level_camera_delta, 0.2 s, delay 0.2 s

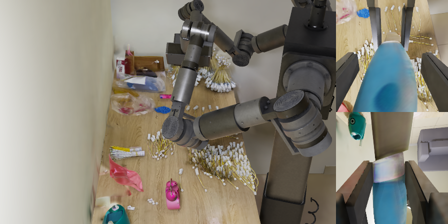R 85 978 1643, -11 54 -83, 99 -1 -13, 23. L 80 937 1605, 7 82 57, 99 0 -13, 47. Camera 1361, 0 58 82, 100 0 0

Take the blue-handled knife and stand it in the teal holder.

R499495497501500501488 L500500500500500500501
